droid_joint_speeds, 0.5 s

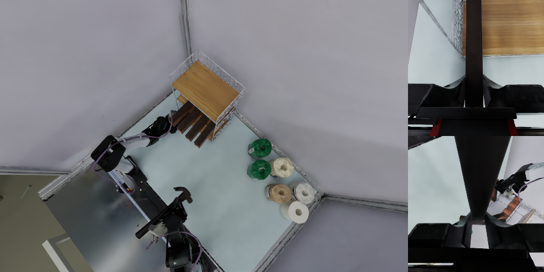R joints 64 66 68 -52 -13 -104, 137 -13 244, 9 66 -74, 9 74 67, 29. L joints 9 93 35 24 1 2, 394 369 40, 83 11 -55, 13 -99 0, 33. Camera 295 -15 1124, 16 19 -97, 77 -64 0

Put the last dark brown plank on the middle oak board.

[0.00, 0.00, 0.00, 0.00, 0.00, 0.00, 1.00, -0.01, -0.42, -0.18, -0.18, -0.01, 0.00, 1.00]
